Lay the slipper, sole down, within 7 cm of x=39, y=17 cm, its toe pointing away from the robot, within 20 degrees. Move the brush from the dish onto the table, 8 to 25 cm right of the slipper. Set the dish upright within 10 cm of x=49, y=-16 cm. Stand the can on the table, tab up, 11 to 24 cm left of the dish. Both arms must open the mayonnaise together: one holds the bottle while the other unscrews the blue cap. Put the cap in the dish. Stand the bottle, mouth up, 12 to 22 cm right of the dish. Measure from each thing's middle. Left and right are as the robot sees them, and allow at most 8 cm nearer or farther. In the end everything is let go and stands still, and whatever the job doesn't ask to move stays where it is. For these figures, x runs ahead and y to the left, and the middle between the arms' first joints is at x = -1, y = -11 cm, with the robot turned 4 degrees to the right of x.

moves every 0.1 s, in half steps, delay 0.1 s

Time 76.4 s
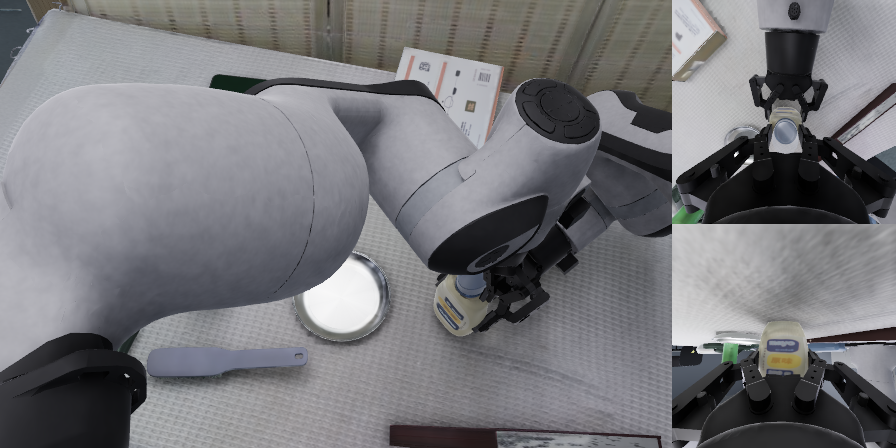C561 R542706330425542449556500417066e583601273 L544685332500600502568502426041e457566273

R503506497 L502506491496378499490
R503506497 L502508489494394499490
R503506497 L502504489494430499490
R503506497 L502500489494460499490
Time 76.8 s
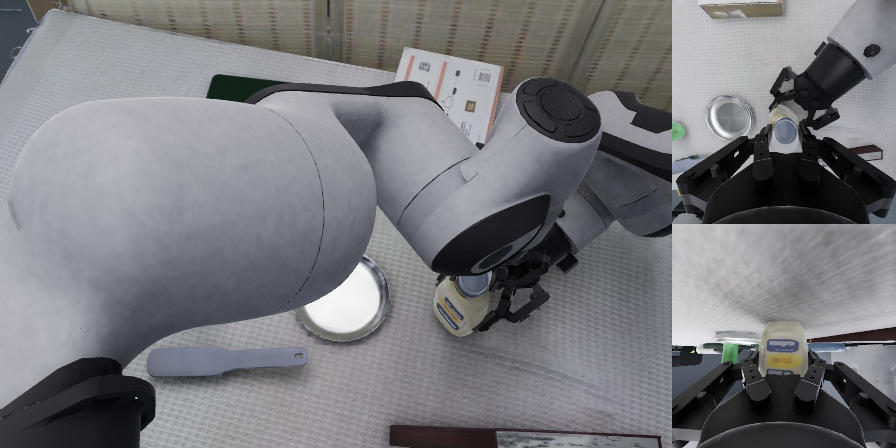C561 R542706330425542449556500417066e583601273 L544685333500600503597501476041e458566271

R503506497 L500494492494480499490
R503506497 L502490489494488499490
R503506497 L500488490494492499490
R503506497 L499492488492494502490
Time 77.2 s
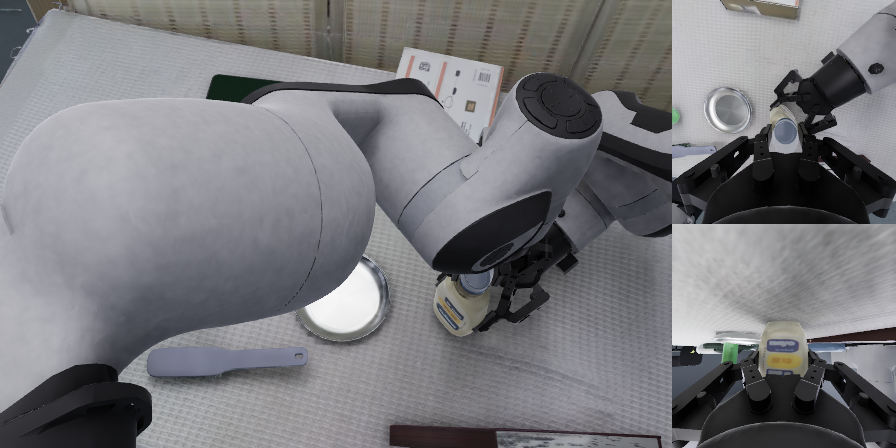C561 R542706330425542449556500417066e583601273 L544683333501600503599500486041e458565270

R503506497 L497498486492494502490
R503506497 L497504486490494502490
R503506497 L497506486490494502490
R503506497 L497508484492496502490
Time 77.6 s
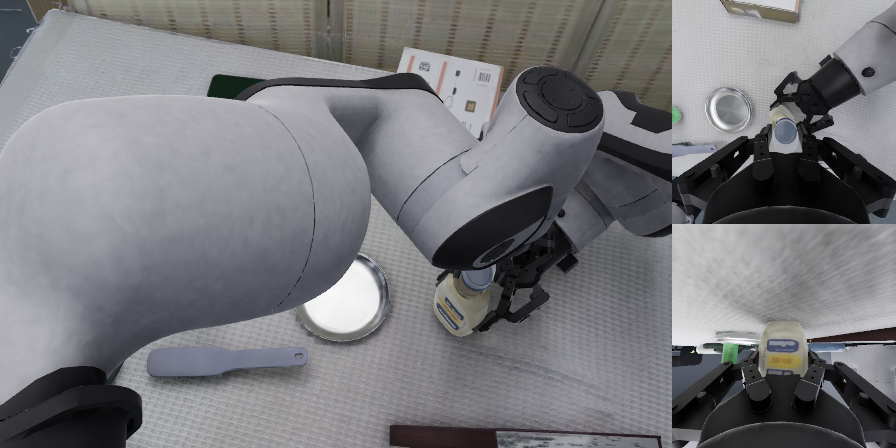C561 R542706330425542449556500417066e583601273 L544681333501600503599499487041e457565270

R503506497 L497508486493496504490
R503506497 L499506488495496503490
R503506497 L501506494
R503506497 L503504497
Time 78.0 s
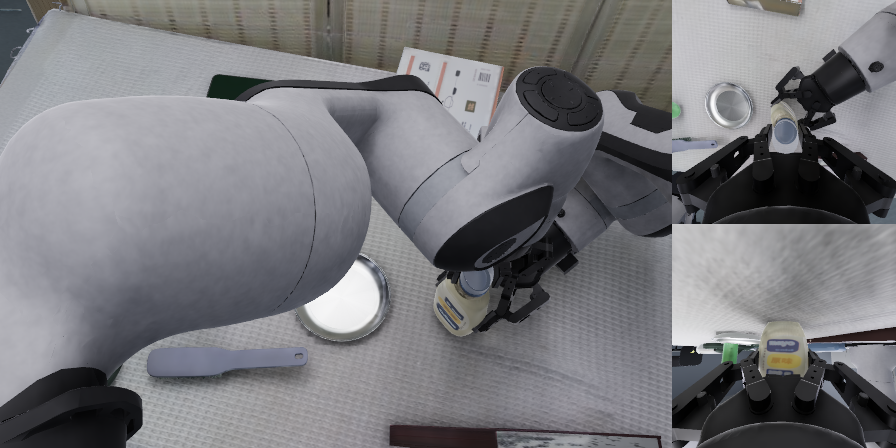C561 R542706330425542449556500417066e583601273 L544682332500600501599500489041e457565270

R503506497 L504502501
R503506497 L503502503
R503506497 L503502505
R503506497 L503502505
R503506497 L505502503
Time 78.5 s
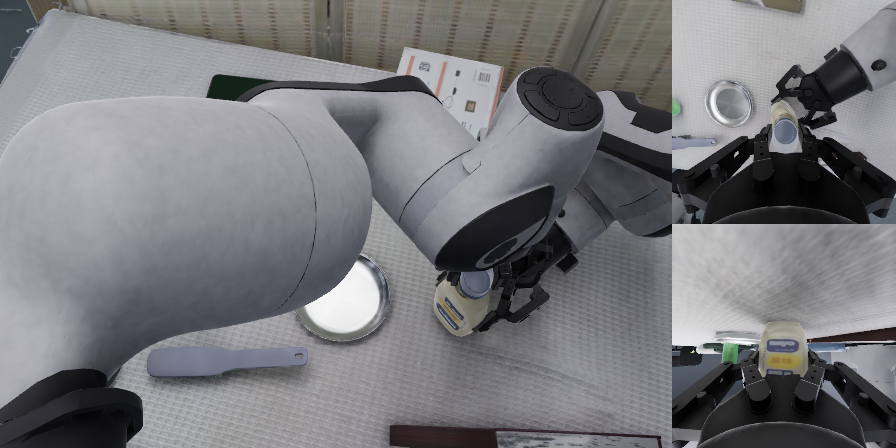C561 R542706330425542449556500417066e583601273 L544682331500600500599500490041e457565269

R503506497 L505504503
R503506497 L502504502
R503506497
R503506497
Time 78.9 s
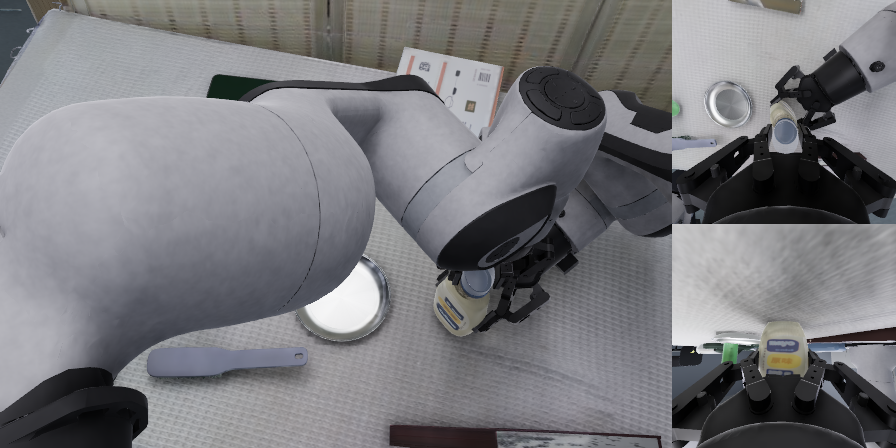C561 R542706330425542449556500417066e583601273 L544682332500600500599500489041e458565270

R503506497
R503506497
R503506497
R502504498500502498520 L482490504
R500500498500502498520 L464480506
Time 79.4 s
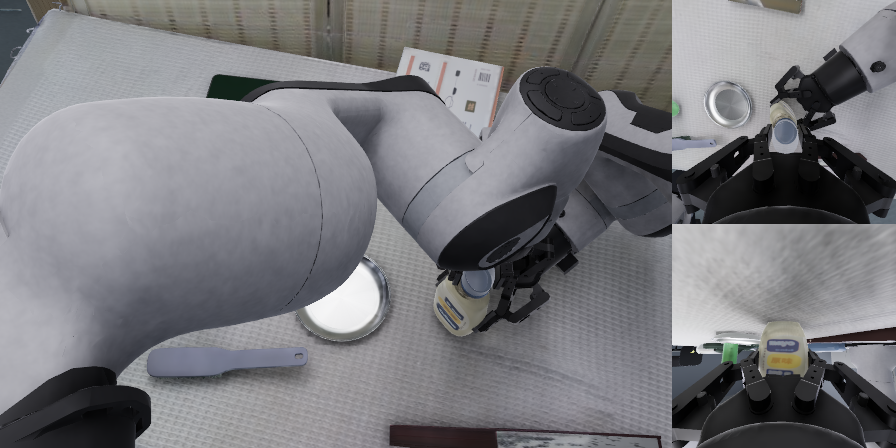C561 R542706330425542449556500417066e583601273 L544683332500600500599500490041e458565270

R500500498500502498520 L435480510
R498496498500500500512 L410478509
R493492497 L395482506
R491490498 L384486504500506498490
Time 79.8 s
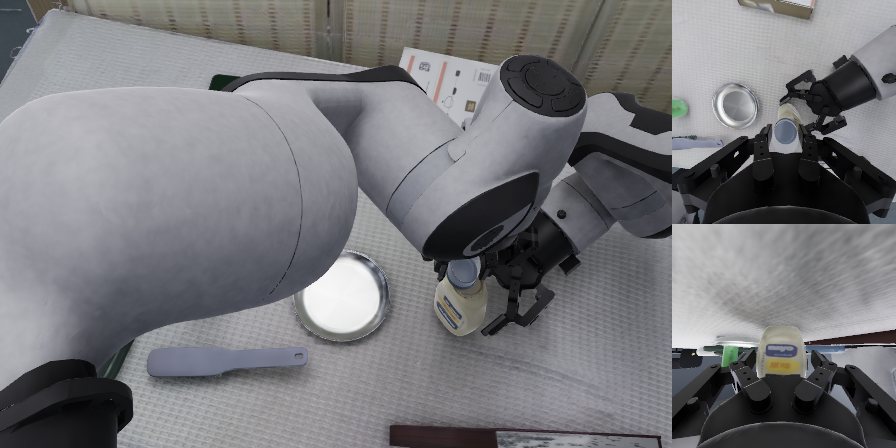C561 R543707330425543449556500417085e583601273 L538681335499600500600501492041e455564269

R491490498 L382490505499508496490
R491488498 L386494504501508496490
R493488497 L392512502503508493490
R493490497 L398526501503508493490
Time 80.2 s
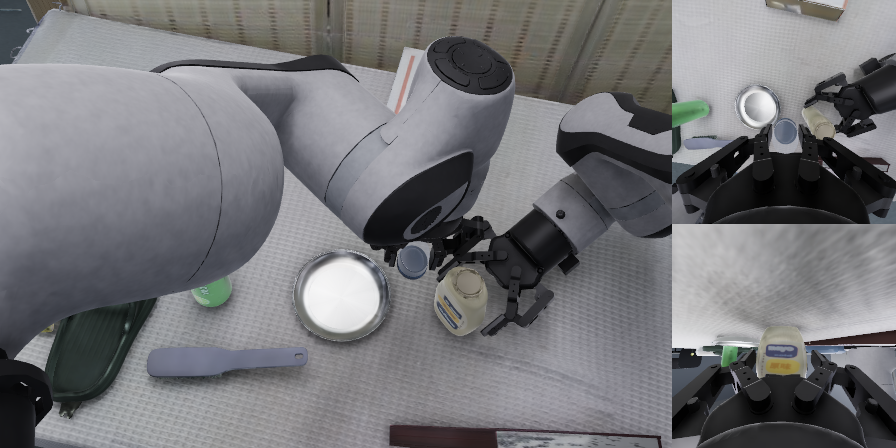C561 R543707330426543449557500417085e583601273 L523681337497600499600502492041e449560268

R494490499 L403538498503508493490
R493490497 L422558496503508495490
R495490497 L440572494503506493490
R497492497 L454580493503506493490
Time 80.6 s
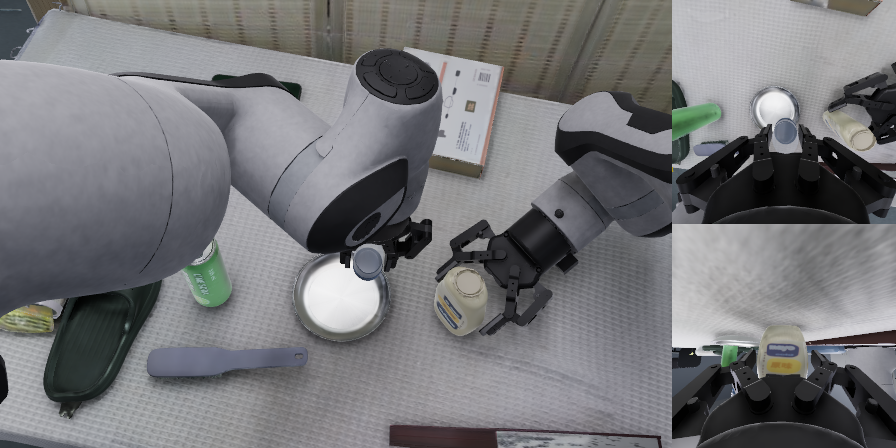C561 R542707330426543449557500418085e583601273 L510687339498600499600502492041e445559268

R509486506 L470592494503506495490
R521482514 L483600497503506495490
R531478520 L491600498501508496490
R548470535 L498586498501508496490
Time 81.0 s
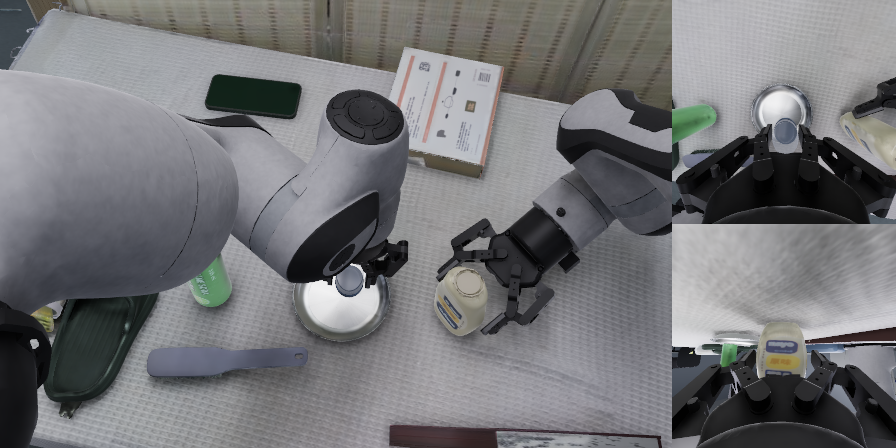C561 R543706330426543449557500418085e583600273 L506700338498600499600502492041e448561272

R565464546 L500568500501506496490
R565466547 L504546501503506495490
R566464543 L507530503503506493490
R561466536 L507520503503506493490
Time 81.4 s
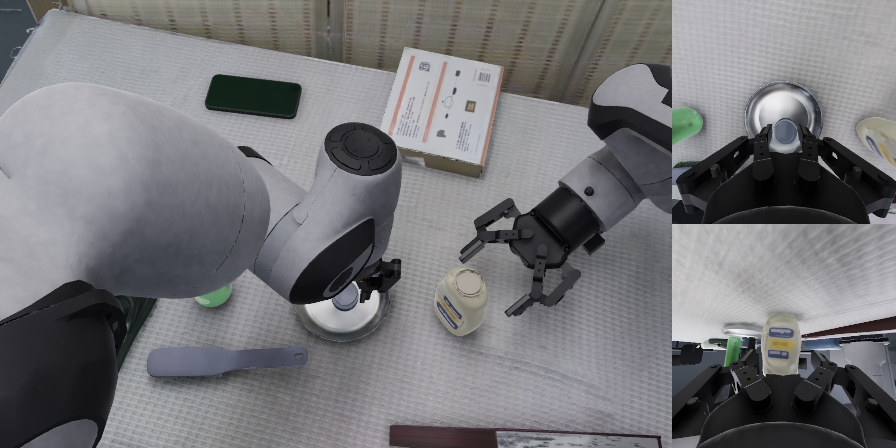C561 R550698334425543450557502418085e583600272 L505710338497600499600503492041e453565276

R556470531494502499500 L507514503501506494490
R549478526494502499500 L507512503501506494490
R541484522494502499500 L507512503501506494490
R534490517494502499500 L507510503501506494490
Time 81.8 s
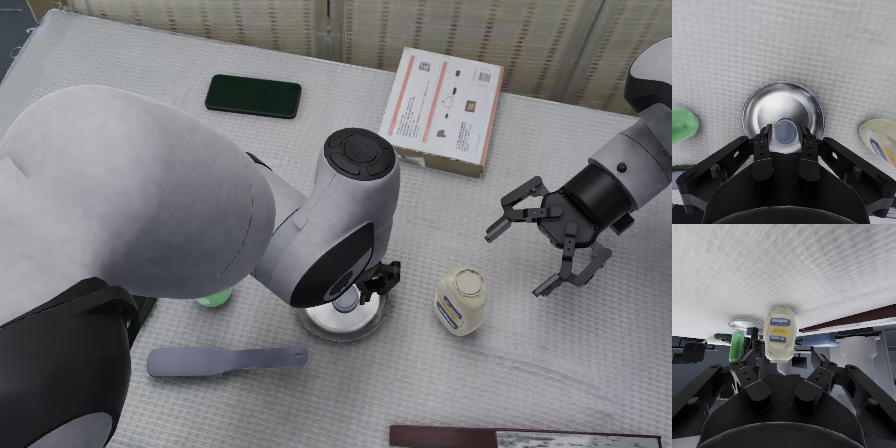C561 R557691338425543450556502417085e584601272 L505711338498600499600502492041e454566276

R528494515494500499500 L507510503503506493490
R523498513494500499500 L506508501503506493490
R523500511494500499500 L506508501503506493490
R521502512493500497500 L506508499501506496490
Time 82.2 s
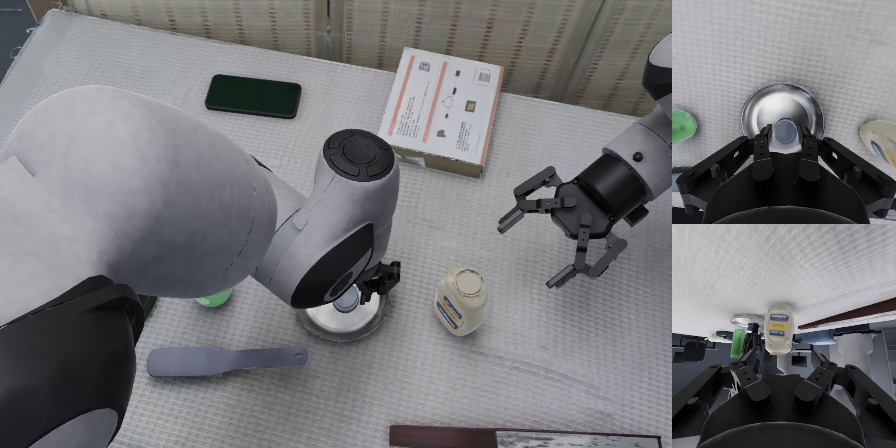C561 R560687339425543450556502417085e585602272 L505712338498600499600502492041e455566277

R522502510493502497500 L506508499501506496490
R522502510493502497500 L504508499501506496490
R520506508 L500506500
R516510507
